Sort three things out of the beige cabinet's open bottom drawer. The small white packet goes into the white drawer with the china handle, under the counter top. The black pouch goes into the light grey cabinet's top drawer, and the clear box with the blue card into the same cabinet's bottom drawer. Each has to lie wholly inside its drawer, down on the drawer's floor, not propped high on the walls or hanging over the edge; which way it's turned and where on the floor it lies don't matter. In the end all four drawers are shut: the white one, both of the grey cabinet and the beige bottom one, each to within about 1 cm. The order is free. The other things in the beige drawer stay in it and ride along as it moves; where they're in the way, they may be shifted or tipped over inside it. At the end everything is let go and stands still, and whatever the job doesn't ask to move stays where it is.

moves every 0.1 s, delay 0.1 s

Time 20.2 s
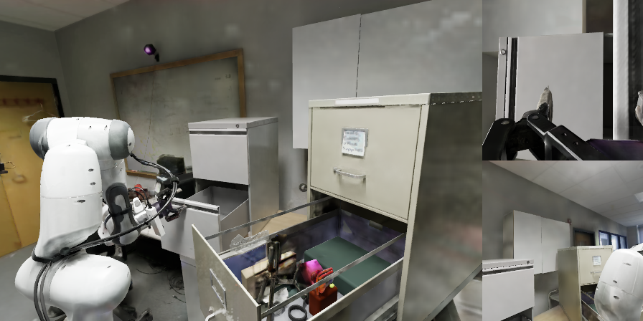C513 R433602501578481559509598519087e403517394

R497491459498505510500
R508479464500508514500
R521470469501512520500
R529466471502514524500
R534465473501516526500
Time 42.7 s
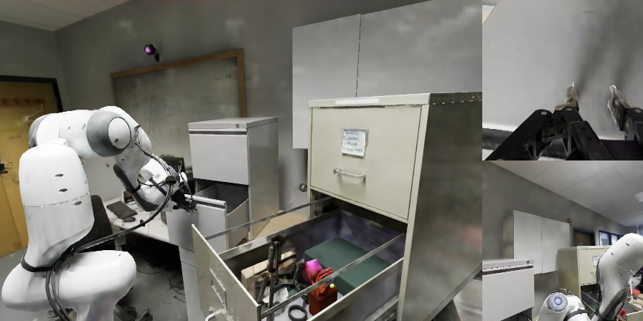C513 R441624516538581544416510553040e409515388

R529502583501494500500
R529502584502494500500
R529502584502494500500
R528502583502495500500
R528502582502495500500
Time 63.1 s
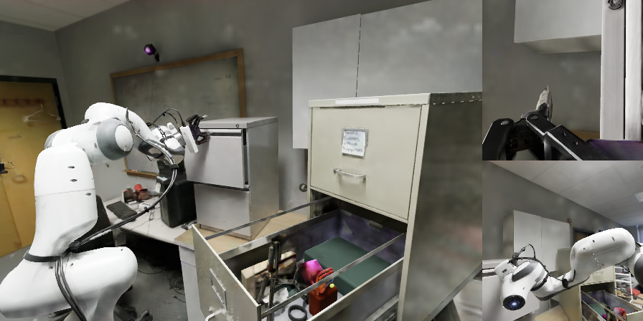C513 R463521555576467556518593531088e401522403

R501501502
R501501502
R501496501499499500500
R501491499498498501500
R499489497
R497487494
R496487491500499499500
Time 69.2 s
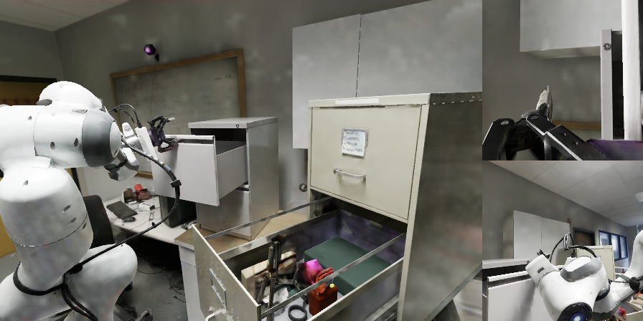C513 R435521504577477559511597524088e417511352

R498515493496500500500
R499515494
R500515496
R500515498
R500514500
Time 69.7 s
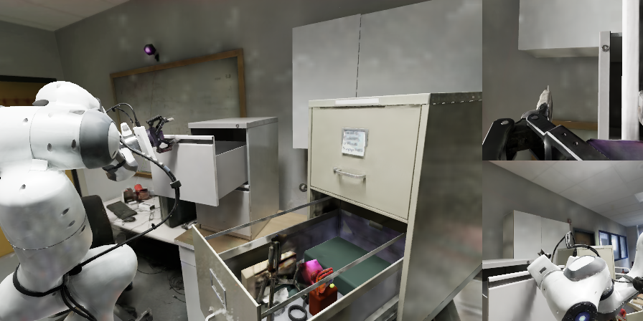C513 R434522502577477560512597521088e417512350

R500513503
R501513505
R501512506
R501509506
R501506506
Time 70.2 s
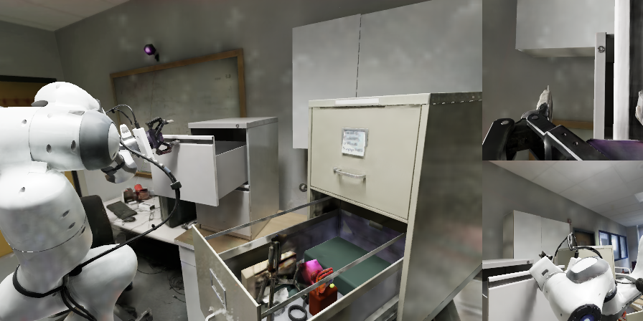C513 R434524501577479560511597520088e418512349

R501504506
R501502505
R501500504
R501500504
R501500504
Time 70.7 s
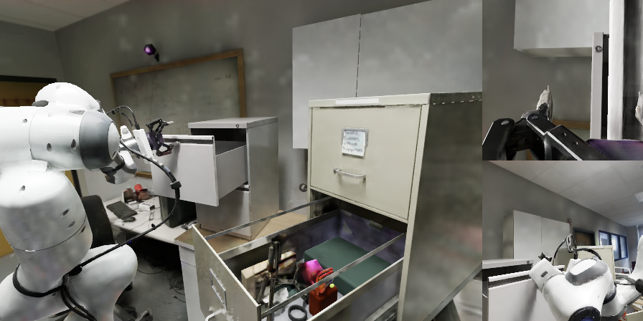C513 R434525501577479560511597520087e417512350

R501500504
R501501504
R501501503
R500502503
R500502502
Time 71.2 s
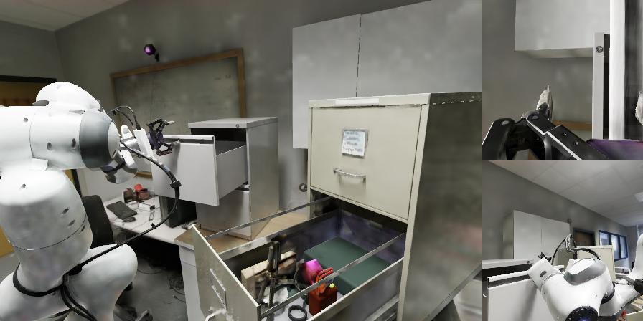C513 R435525502577479560511597521087e417512351

R499501501
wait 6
R499501500
R497502497
R495502494498499500500
R491503486
R488503477
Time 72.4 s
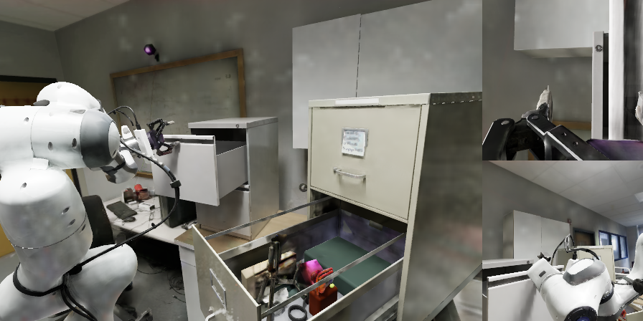C513 R434525502577479560511597520087e417512351

R488503464497502502500
R489500452497505503500
R502496447497512506500
R515495448497518508500
R529498451496524511500
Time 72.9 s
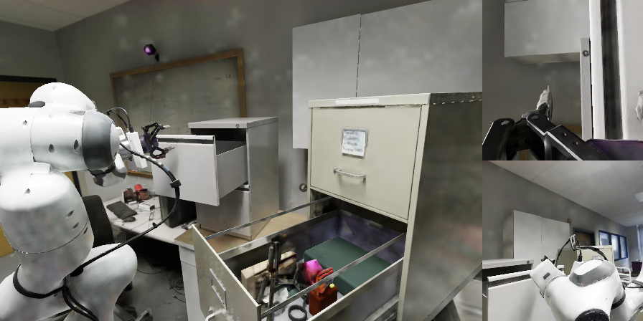C513 R432530493583488555503598517087e418512348

R537500455496528513500
R539499459495530514500
R539499463495531514500
R539500466494532515500
R541501467494532516500
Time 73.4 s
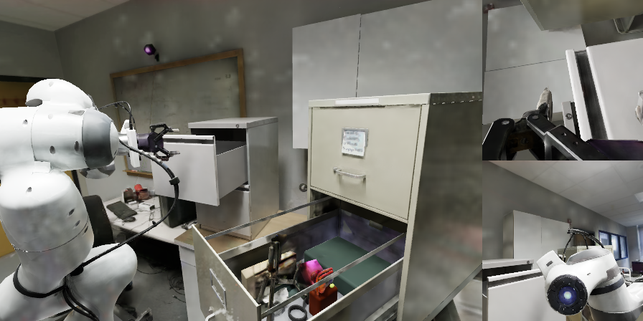C513 R446534478597509523487598516087e417512351

R543503468494532517500
R545503467494532518500e480496527
R546505466495531519500
R547507465496530520500
R549510464497529521500
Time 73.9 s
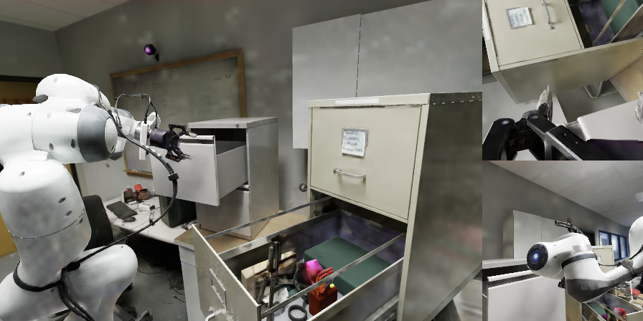C513 R463540467593534486470593522087e413510359

R551512463498528523500
R553515462500527524500
R555516462502526525500
R557520462504523526500
R560523465506521527500
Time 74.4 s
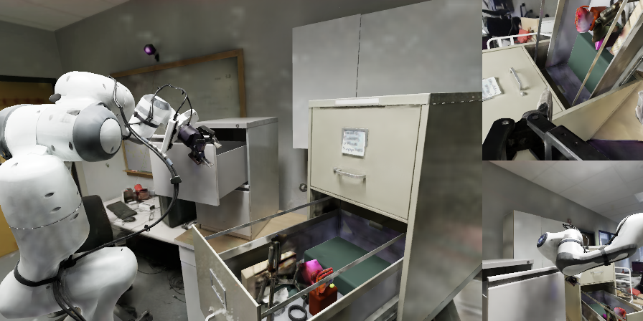C513 R485549453568561459454579540087e414511365

R562527466509518528500
R564529467511517528500
R562532465514515527500
R560534464516514525500
R553538461519513523500
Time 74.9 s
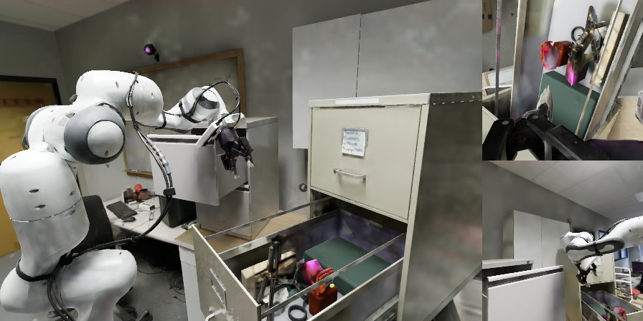C513 R509564438532586461445550566087e418511367

R547541458522511521500
R535545454526509518500
R524549451529507515500
R506546455528503510500e497502429
R491541461528500507500e491505417
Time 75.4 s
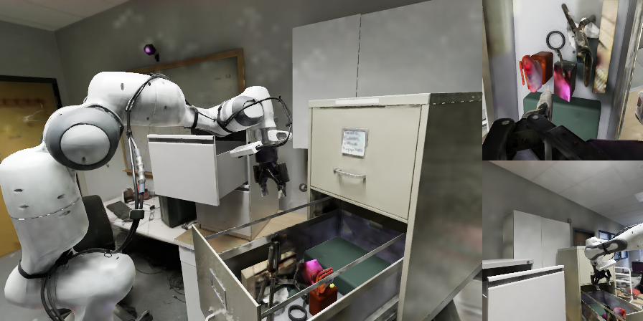C513 R528580419510598485452518586087e421512361

R481530473521497505500
R475521483515495503500
R476510495509494502500
R480503500505494500500
R485499502503494499500
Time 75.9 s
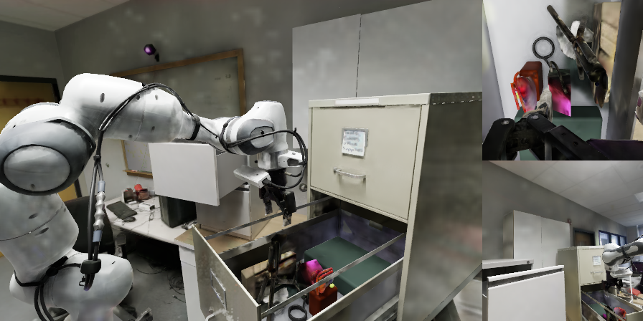C513 R525589411507600503454501589087e420513346

R489498500501495499500
R490498498501496499500
R491498497501496499500
R493498496501496499500
R495498497501497500500
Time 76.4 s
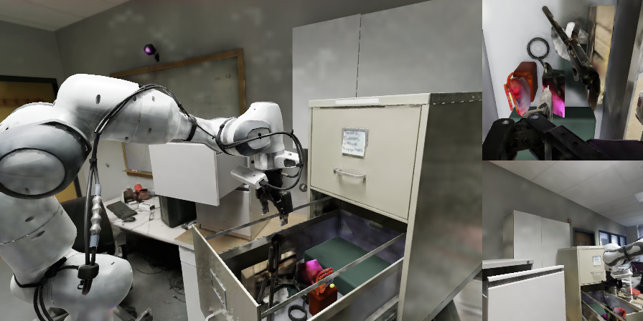C513 R523589411507600504452500588087e419513343

R497499498
hold
hold
hold
hold
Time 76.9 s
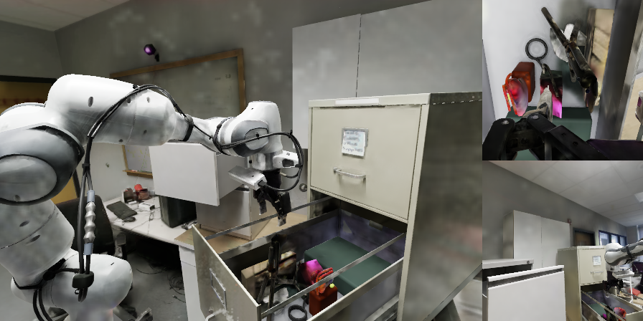C513 R522589411507600505450499587087e418514342

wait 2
R504516504496501503468
R506532508494501506468
R507548509494501507472
R508557511495501506481
R508551509497502503490
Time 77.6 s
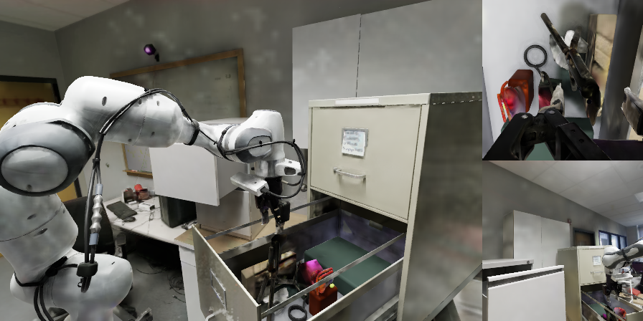C513 R522599412502600501450500586056e420513348

R506542507498502502500
R504531505
R503525505
R503515505
R502508505
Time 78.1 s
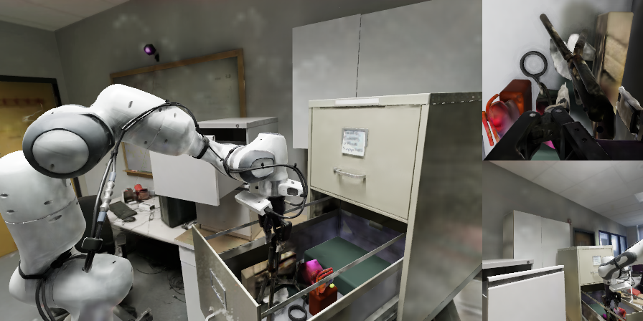C513 R524613412501600497450503587056e422512358

R502503506
R501501506503501501500
R501500506503501501500
R501500506503501501500
R501500505
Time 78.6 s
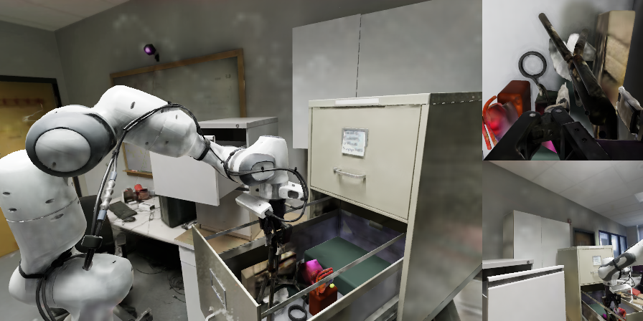C513 R524613413500600498451502587056e423512359

R501500503
R501499502
hold
hold
R502499500
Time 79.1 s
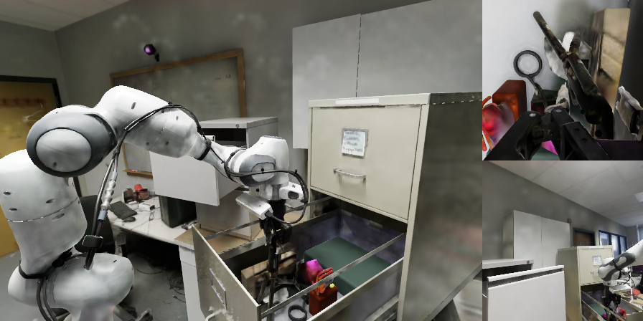C513 R524614414500600500451500587056e423512359

R502499500
hold
hold
hold
hold
hold
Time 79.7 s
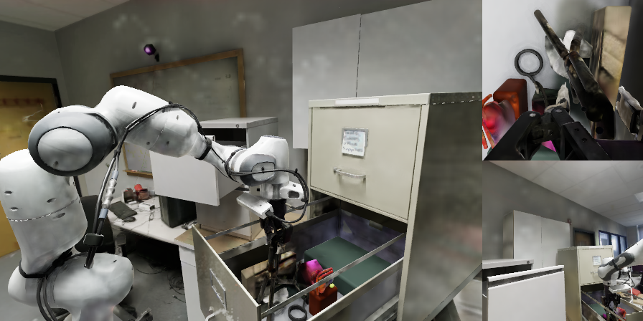C513 R524613414500600499451501587056e423512360

hold
R499500499500500500460
R499500499500500500460
R499500499500500500460
R499500499500500500460
R499500499500500500466
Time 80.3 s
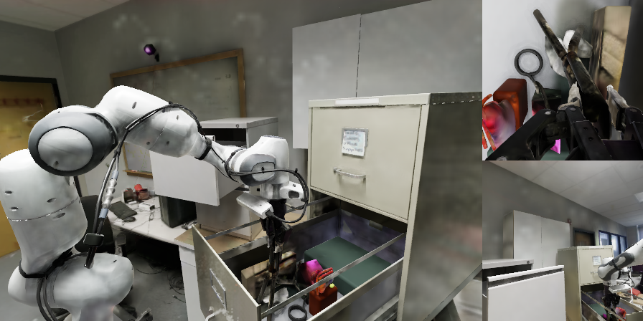C513 R524613414500600499451501587034e423512360

R499500499500500500466
R499500499500500500466
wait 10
R499483499
R499466498500499500490
R501457495500495502490
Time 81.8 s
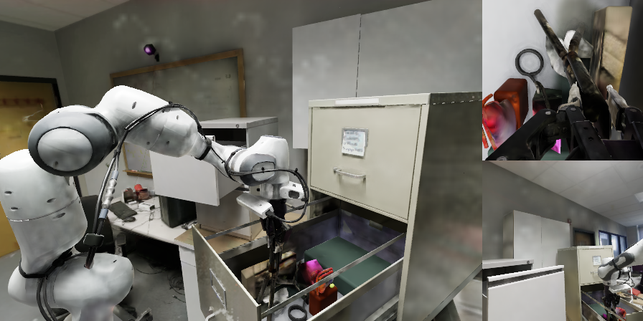C513 R524612413500600498450501587033e423512359

R505453494500491504490
R509461488500483507490
R513472483499476509490
R514482480499471510490
R516487480499468510490
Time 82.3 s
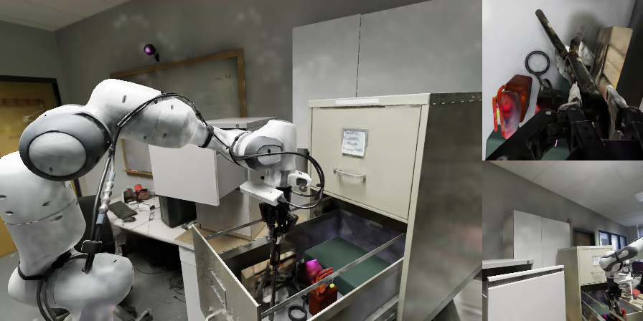C513 R525602406491600499433495574033e423512358

R515490481500466508490
R514491481502465506490
R512493478505465504490
R509494475508466504490
R505495472511467504490
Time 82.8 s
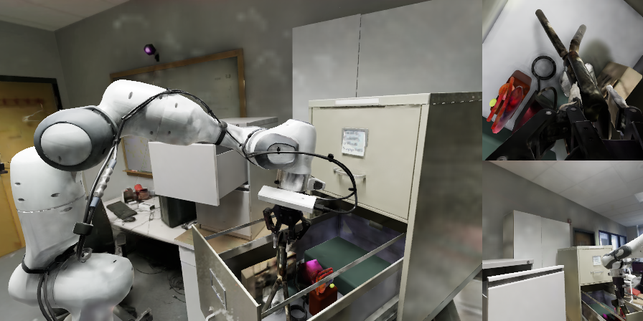C513 R527602395483599497409486538033e425513364

R502495472514467503490
R498497473516467503490
R494499475518467502490
R489500474518467501490
R486500473517466499490e489503444
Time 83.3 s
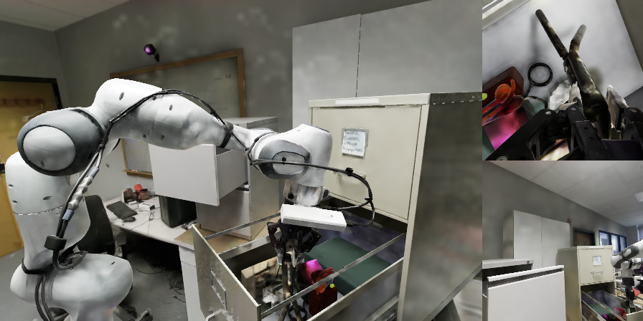C513 R526604380479598504402479496033e423513356

R478501474512466494490e476508421
R471501476509467489490
R466500486505472483490
R462498495503477479490
R468503502503484480490
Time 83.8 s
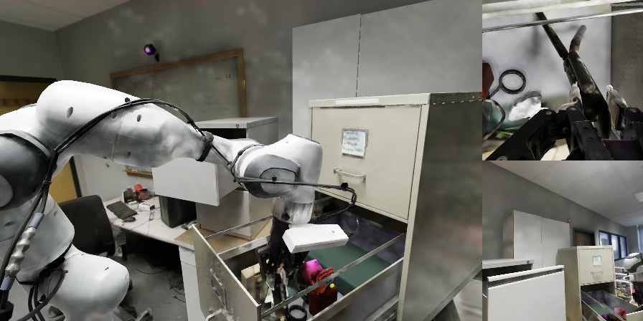C513 R516608368486599499410487458033e414515335

R476509505503490483490
R486515507504496488490
R493518507503499493490
R499512506502501496490
R503505505501502497490
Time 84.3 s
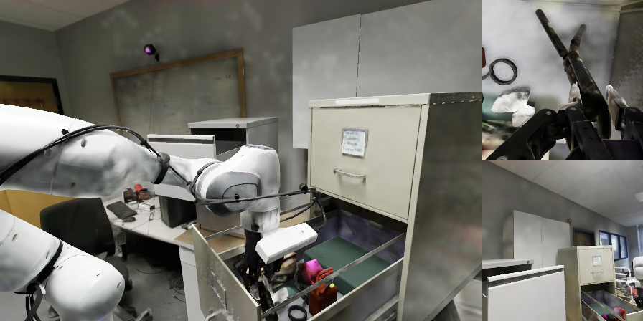C513 R508613369499600500415499448033e402520321

R504503503501502498490
R504503503501503498490
R504503503501503498490
R504503503501503498490
R503502502
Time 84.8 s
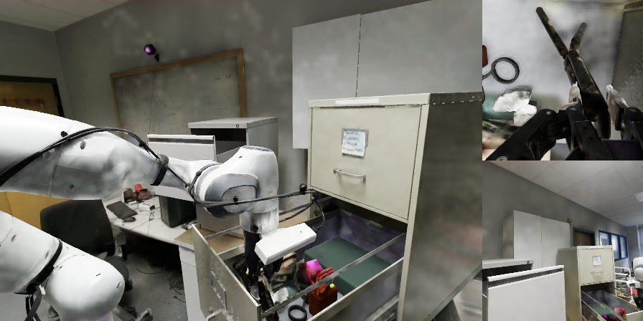C513 R509613369500600500414500449033e402521321

R501502500
R500502499
R500502499
R500502499
R499502499
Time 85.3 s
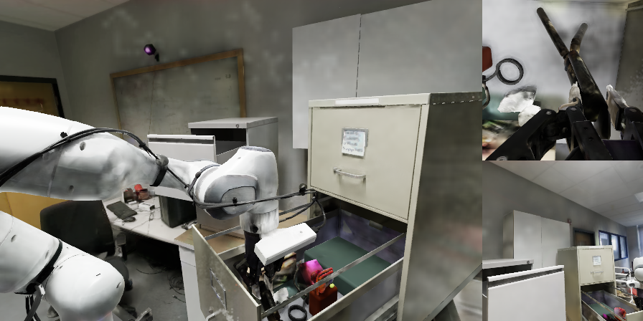C513 R510613369501600501413501450033e402521321

R499502499
R499502499
R499502499
R499502499
R499502499
R499502499499500500525
R499502499499500500525
R499502499499500500525
R501499500500499500517
R503495501500499499509
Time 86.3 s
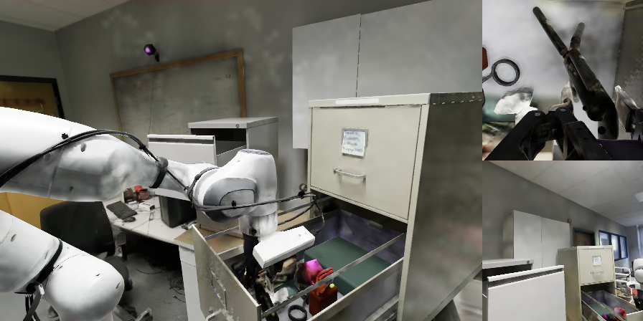C513 R509615369500600500413500450057e401520321

R504494500
R503494500
R503495500
R502495500
R501496500
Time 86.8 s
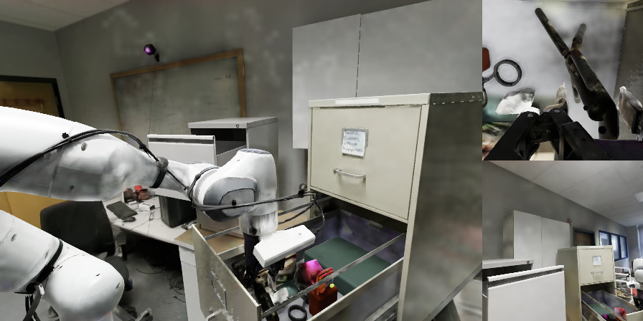C513 R510614369501600500413501450058e401520321

R500498500
hold
R498482500
R499464500
R506450509500504500500
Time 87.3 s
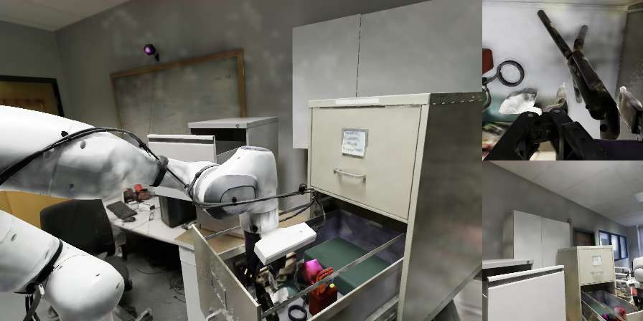C513 R510610369502600499413501450058e402520322

R514443518501509500500
R527454537501519499500
R540467551501527498500
R549481560499533498500
R557490564497536498500
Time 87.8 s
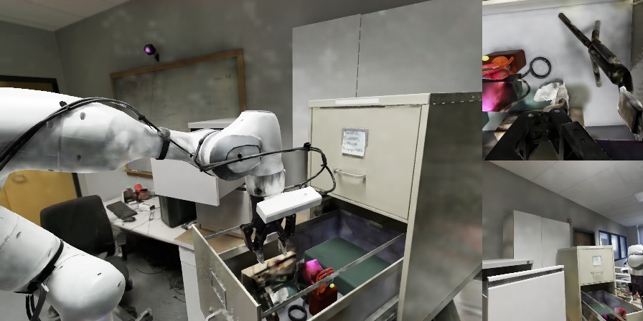C513 R520592379507600501405507469058e406517330

R558499560497537498500
R557505554498537498500
R553511545499538498500
R549514539501538498500
R544516534502538498500
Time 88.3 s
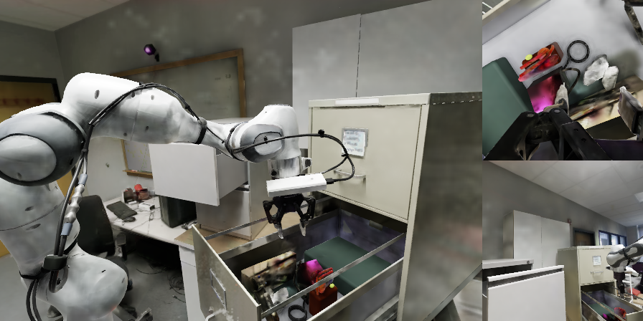C513 R537593398509600497401510513058e419512355

R541518532503538497500
R538520530504538497500
R535522529504538497500
R533524527505538497500
R532526525505538497500
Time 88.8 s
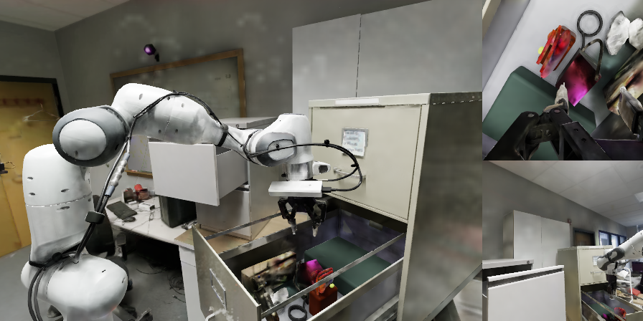C513 R548599409511599498417510555058e427514374

R529524521504533497500
R526522516504529498500
R523520514503520498500
R522519512502513499500
R517514508501508499500
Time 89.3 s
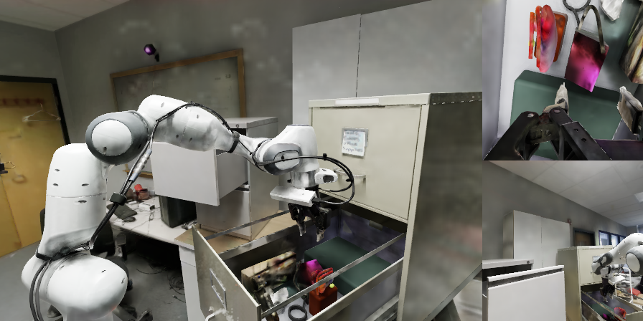C513 R555607415512599499437509577058e432519385

R514509506501505499500
R510506504501504499500
R507503504502503499500
R506503503502503499500
R505503503502503500500
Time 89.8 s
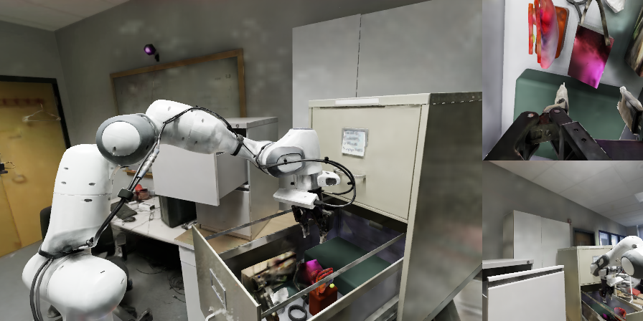C513 R557608416513599498439510579058e434521388

R505503502501503500500
R504503502
R502502502e503501499
R500501502e502500497
hold
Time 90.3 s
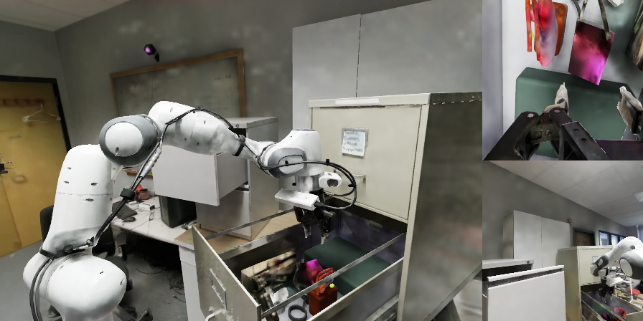C513 R558609417512599499441508580058e435521389

R500498498
R499498497
R499498498
R498499498
R498499499
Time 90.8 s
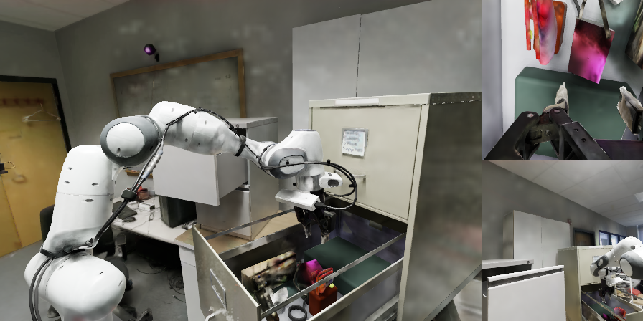C513 R559609417513599498441509580058e436521389

R498499499
R498499499
R498499499
R498499500
R498499500
R497499500
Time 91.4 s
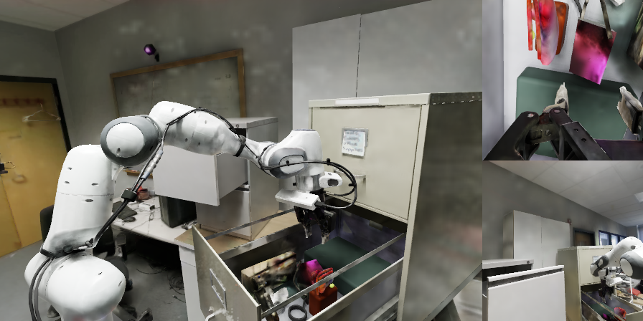C513 R559609417513599498441509580058e436521388

R498500500
R498501500
R498502499
R498502499
R498502499
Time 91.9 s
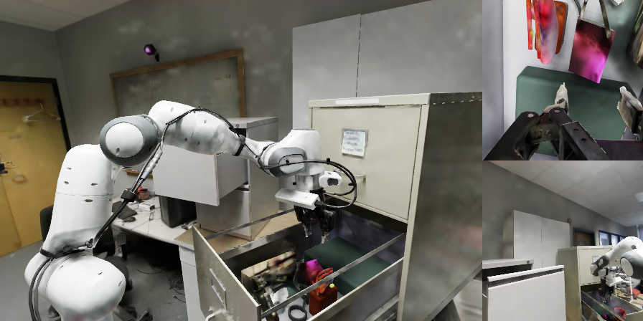C513 R558609417513599498441509580058e436521388

hold
hold
hold
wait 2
R506514504499500501512
R512528508498500503512
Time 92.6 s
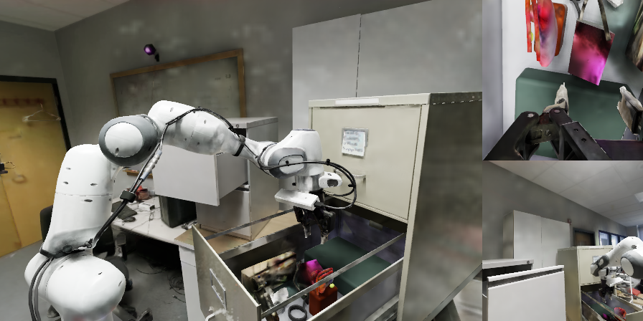C513 R558609417512599498441509580061e437522389

R518544511497500504509
R525555513496500505500
R527561511496500503500
R525563509496499502500
R520562507497498501500
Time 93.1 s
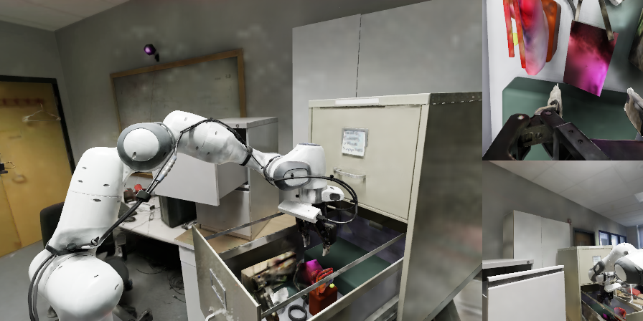C513 R560626419507600495443508581070e442528395

R516558505499497501500
R512549503
R509541500500497501500
R506533499
R503529498500498502500
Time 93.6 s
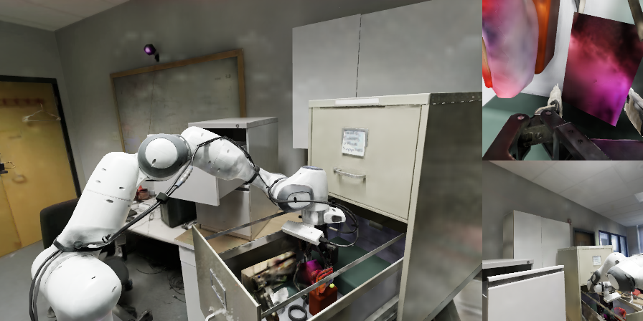C513 R561642419506600492442510581070e447535401

R503521499
R504515500
R506510501
R506508502
R506507501
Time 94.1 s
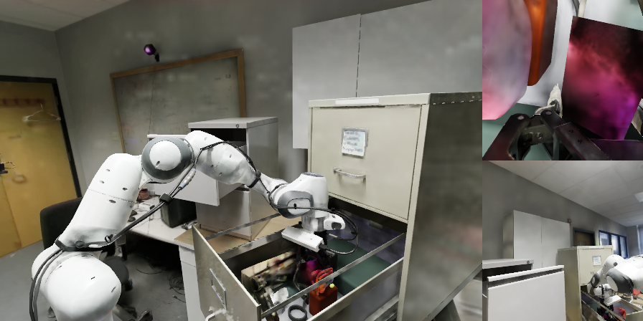C513 R561646419504600493441508581070e449537402

R506505500
R506503500
R505500501
R503499501
R501498500
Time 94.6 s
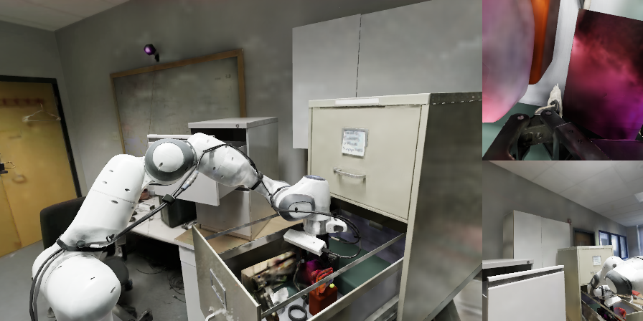C513 R562648419505600493440508580070e450538403

R499498499
R499499499
R498499499
R498499499
R497500500
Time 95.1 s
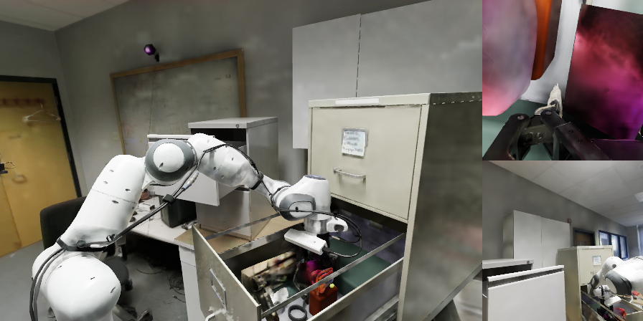C513 R563648419505600493440508580070e450538403

R497500500
R497500500
R497500500
R498500500500500500460
R498499500500500500460
R498499500500500500460
R498500500500500500460
R498501500500500500460
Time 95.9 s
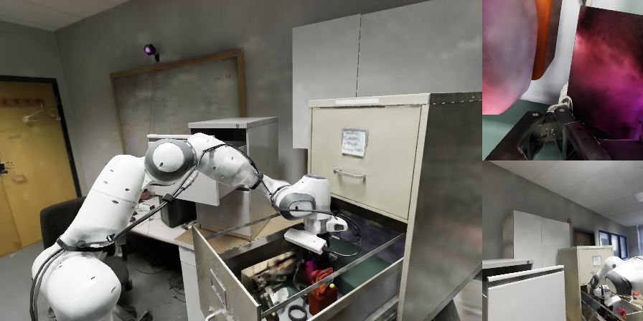C513 R563647419505600493440509580049e450538403

R498501500500500500460
R498501500500500500460
R498501500500500500460
R498501500
R498501500
R498501500
R498501500
R498501500
R498501500
R498501500
R498501500
R498501500
R498501500
R503486503503500497490
R508471506506500493490
